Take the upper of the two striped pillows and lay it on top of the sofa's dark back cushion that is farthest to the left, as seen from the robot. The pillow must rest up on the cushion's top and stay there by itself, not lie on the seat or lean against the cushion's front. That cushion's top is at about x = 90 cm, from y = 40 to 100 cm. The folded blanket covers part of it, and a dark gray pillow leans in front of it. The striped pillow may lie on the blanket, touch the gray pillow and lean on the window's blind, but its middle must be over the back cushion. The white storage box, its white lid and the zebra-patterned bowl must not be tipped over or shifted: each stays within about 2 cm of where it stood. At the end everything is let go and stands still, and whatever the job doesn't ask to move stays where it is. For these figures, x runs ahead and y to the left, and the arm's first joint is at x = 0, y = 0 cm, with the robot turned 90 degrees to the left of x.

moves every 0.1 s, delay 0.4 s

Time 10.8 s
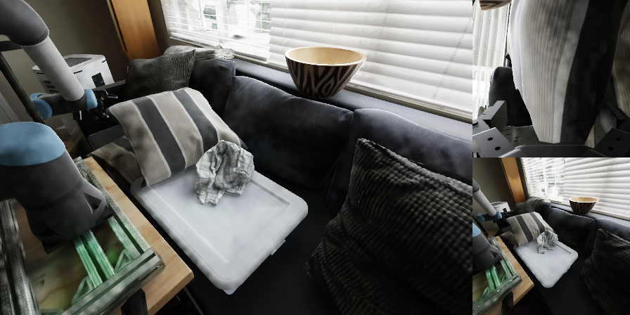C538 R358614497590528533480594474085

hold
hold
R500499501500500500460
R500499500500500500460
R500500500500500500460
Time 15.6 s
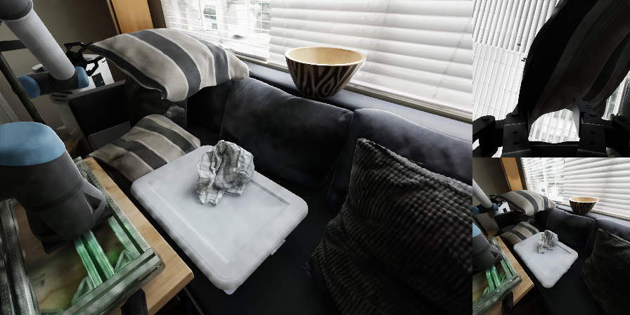C538 R358552500586469541535594497036

hold
R502499501501497498490
R504499502501494496490
R509499503502488493490
R512499504501485492490
R516496504500481492490
R518492505499479492490
R521487506499478493490
R522484507499477494490
R523482509498477497490
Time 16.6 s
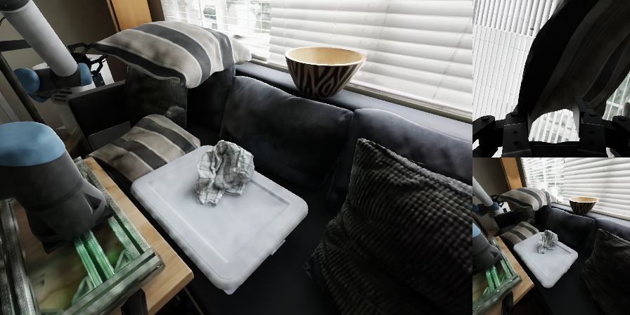C538 R361551502575461553543590505036

R523482510498477498490
R523483512498477499490
R523485513498477500490
R524488516498476502490
R525489518498477503490
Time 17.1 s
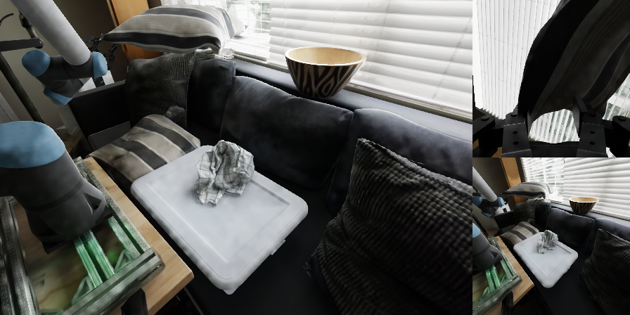C538 R371545505547456577547586520036

R529493524499477503490
R532496528499477503490
R539502537500478503490
R544507543500478502490
R547513548501481500490
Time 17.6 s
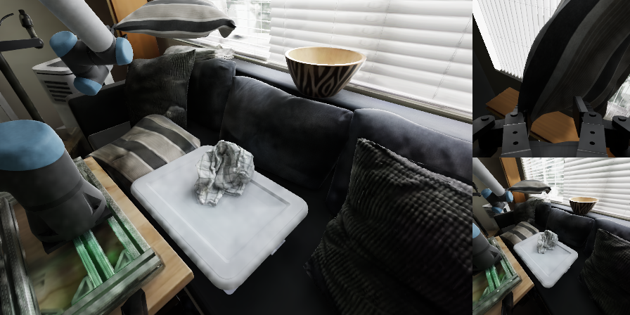C538 R382538513515459590536587533036

R545516548503484498490
R540523544504488496490
R536528541504491496490
R529535533502494497490
R524538528502495498490
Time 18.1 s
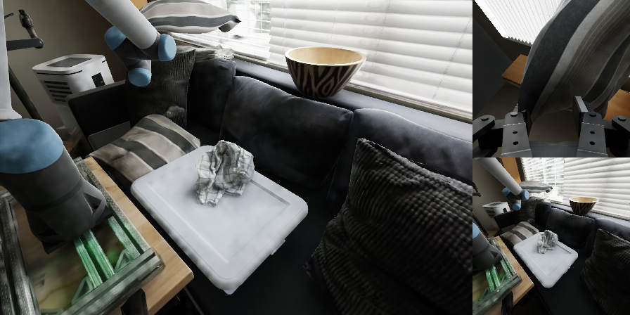C538 R399540531484459590521588544036

R516541519501497498490
R513541515
R508538509
R507535507
R503531504
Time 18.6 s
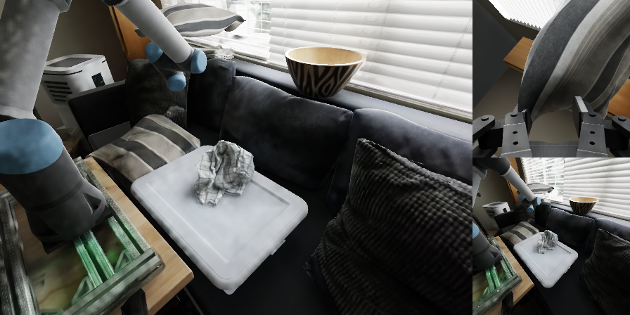C538 R413553547470456585519584550036

R503528503
R502523501
R502520501
R501513501
R501509501
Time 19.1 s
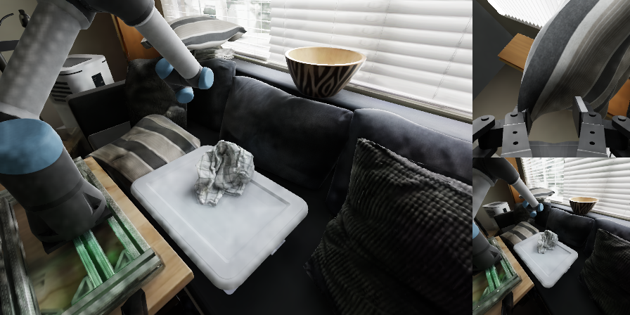C538 R415568551469457585520584550036

R501506500
R501506500
R501506500
R501506500
R501504500
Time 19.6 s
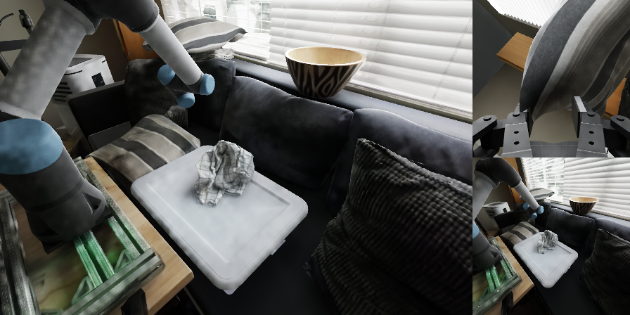C538 R415573551469456584520584551034

R500503500
R500502500
hold
hold
hold
R500501500500499500540
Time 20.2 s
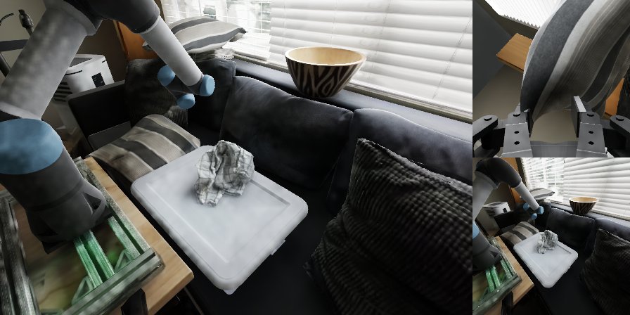C538 R416574551469456585520584551033

R500501499500499500540
R501500498500499500540
R501500497500500500540
R505499488500500500532
R508498479501500500520
R514496464501500499508
R516495456
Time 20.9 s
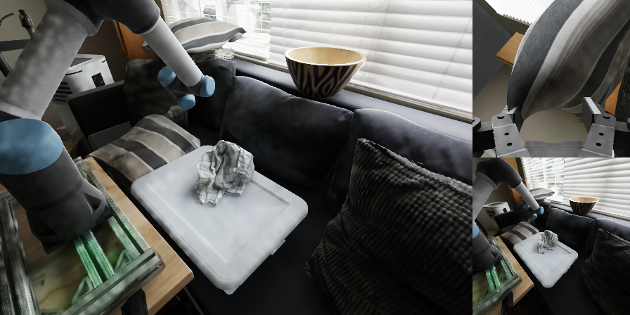C538 R416575551469456584519584551059

R516494456
R514493462
R510493474
R508494482
R504494492
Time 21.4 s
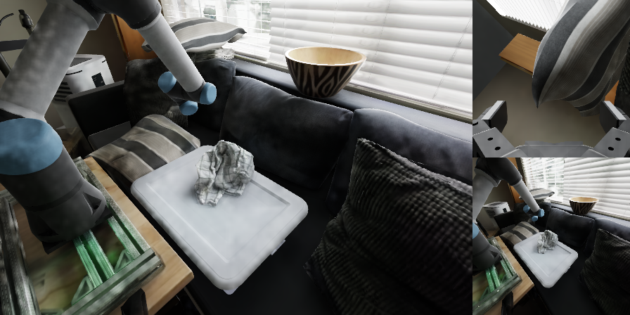C538 R420576537469457585519584550085

R502494496
R500494499
R500494499
R500494499
R500496500
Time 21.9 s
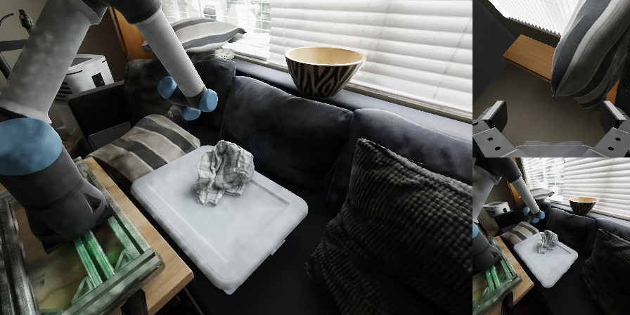C538 R424576528469457584519584550085

R501498500
hold
hold
hold
hold
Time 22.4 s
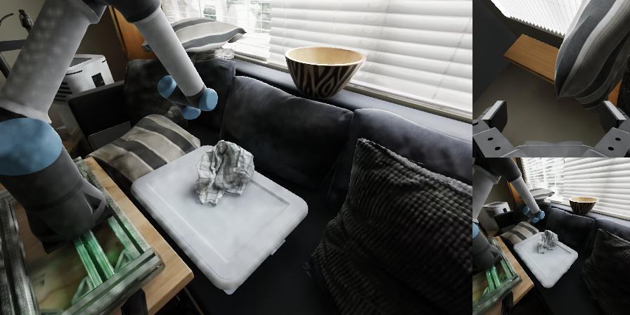C538 R424575528469456584520584551085

hold
hold
hold
hold
hold
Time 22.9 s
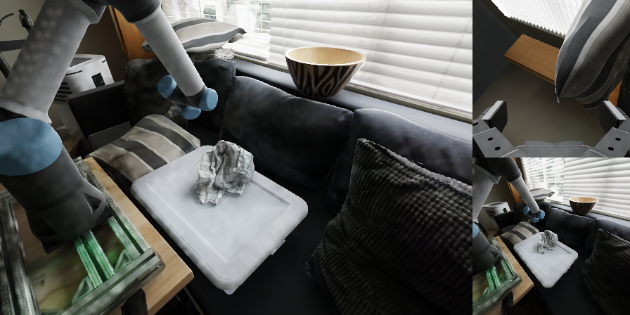C538 R424574528469456584520584551085

hold
hold
hold
hold
hold
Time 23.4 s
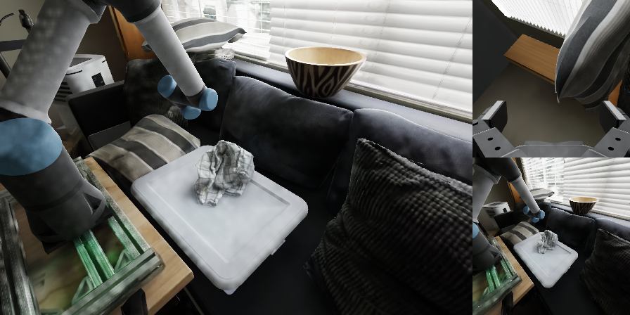C538 R424574528469456584520584551085

done
